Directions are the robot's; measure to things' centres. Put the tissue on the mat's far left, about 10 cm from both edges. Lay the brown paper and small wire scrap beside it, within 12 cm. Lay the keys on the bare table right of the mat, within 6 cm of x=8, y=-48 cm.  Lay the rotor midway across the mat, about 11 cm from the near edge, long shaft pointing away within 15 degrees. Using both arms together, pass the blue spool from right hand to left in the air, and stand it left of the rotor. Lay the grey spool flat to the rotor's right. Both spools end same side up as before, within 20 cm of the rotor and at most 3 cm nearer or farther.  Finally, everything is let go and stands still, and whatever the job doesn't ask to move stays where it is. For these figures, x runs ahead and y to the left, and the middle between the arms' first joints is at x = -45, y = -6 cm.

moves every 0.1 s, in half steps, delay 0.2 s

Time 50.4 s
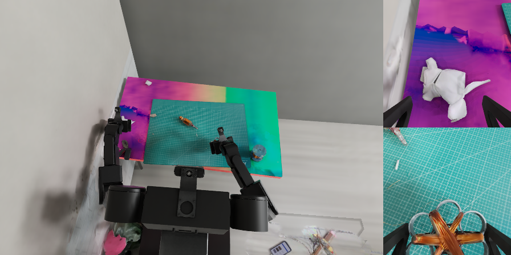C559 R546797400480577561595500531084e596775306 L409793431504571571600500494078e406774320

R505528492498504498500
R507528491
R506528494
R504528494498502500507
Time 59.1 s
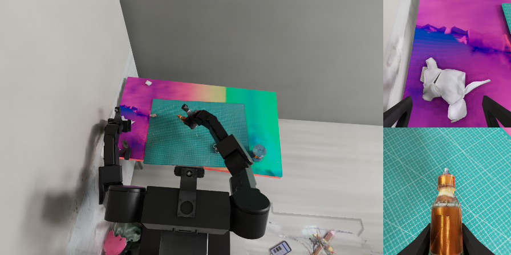C559 R498796437449578536559501581031e568753358 L409793431504571571600500494078e406774320

R517482513
R517482513
R517482513
R515484511
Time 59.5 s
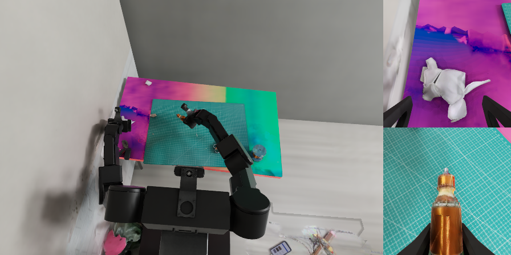C559 R498796437449578536559501581031e569753358 L409793431504571571600500494078e406774320

R506486506
R498492502
R496496500
hold
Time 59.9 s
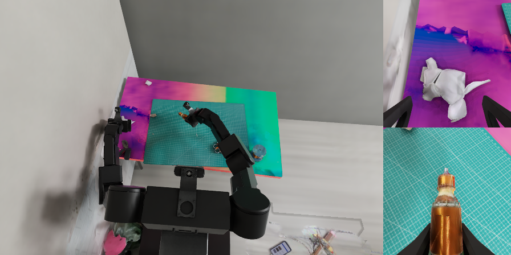C559 R500794438449578537560500580031e570752358 L409793431504571571600500494078e406774320

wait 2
R502492478500488500490
R507482457500476500490
R520488440502468500490
R527506430502466498490
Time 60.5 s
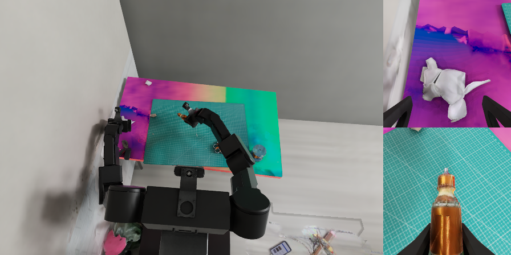C559 R499791435445577532552501586031e573752357 L409793431504571571600500494078e406774320

R520520450500482496490
R512528443496480498490
R506530421496468498490
R512528445498480498490
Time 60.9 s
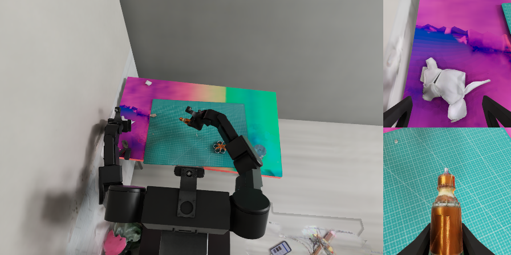C559 R503789425439576523535499594031e580752355 L409793431504571571600500494078e406774320

R520532446496480498490
R517536431496470498490
R514532449496482496490
R515538455496484496490
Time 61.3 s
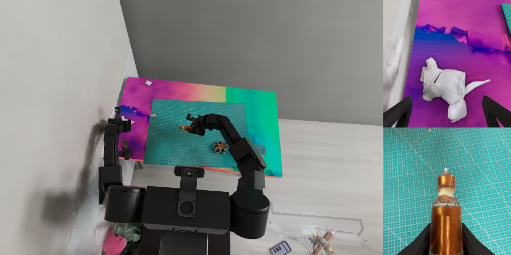C559 R505791414436576511515499599031e584752353 L409793431504571571600500494078e406774320

R510540449496478500490
R515546453496480496490
R518542469496492494490
R514546479496496494490
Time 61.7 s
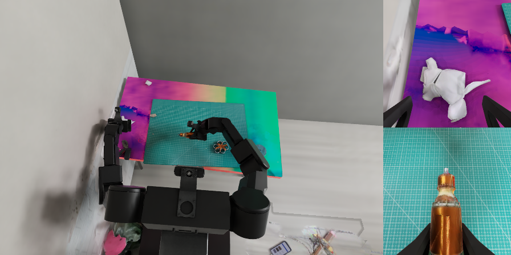C559 R505793407434575501501499600031e586752352 L409793431504571571600500494078e406774320

R511548481496494496490
R509548481494494496490
R505546484494496496490
R505542484496498496490
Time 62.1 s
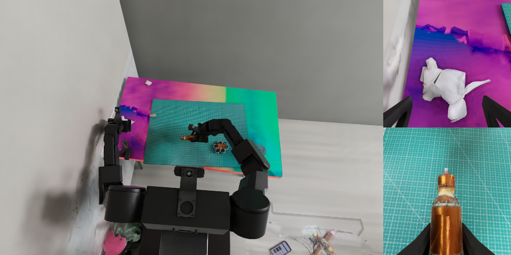C559 R507796406435576499497498600031e586752352 L409793431504571571600500494078e406774320

R501538484496498496507
R497538482494498498500
R497540484494500496500
R493534482494500496518
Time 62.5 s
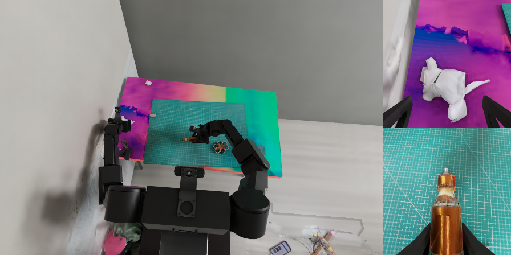C559 R509800406435576499496498600031e586752352 L409793431504571571600500494078e406774320

R489526481496498498518
R489524481496498498511
R491526481
R491526481
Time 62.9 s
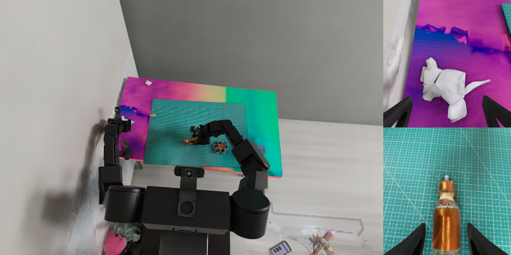C559 R509801406436576499496499600048e586752352 L409793431504571571600500494078e406774320

R491526481
R493524482
R497518488
R500510494
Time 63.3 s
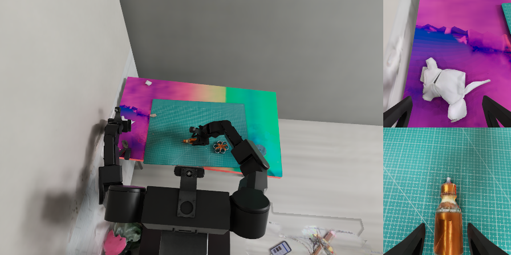C559 R508802404435576497496500600048e586752351 L409793431504571571600500494078e406774320

R500504498
R500504496
R500504496
hold
hold
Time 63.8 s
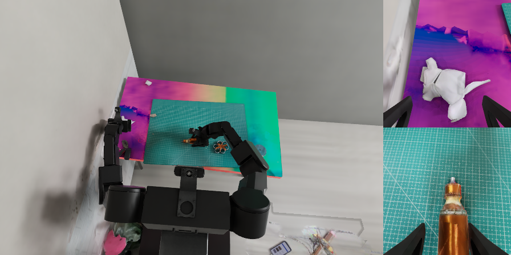C559 R508803404436577497496500600048e585753351 L409793431504571571600500494078e406774320

hold
R506472500
R514446499
R538440493503512508537
R571454489505524510537
